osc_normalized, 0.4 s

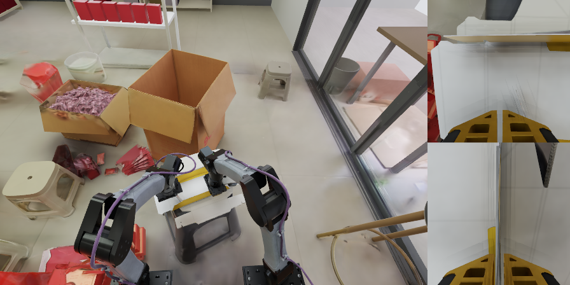R 326 -36 525, -2 4 -100, -94 -33 1, 3. L 319 157 539, 24 8 -97, 35 -94 1, 0. Camera -65 -1 1345, 63 -4 -77, -5 -100 2

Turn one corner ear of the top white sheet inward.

[0.000, 0.000, 0.000, 0.000, 0.000, 0.000, 1.00, 0.055, -0.040, 0.009, 0.000, -0.017, 0.011, 1.00]
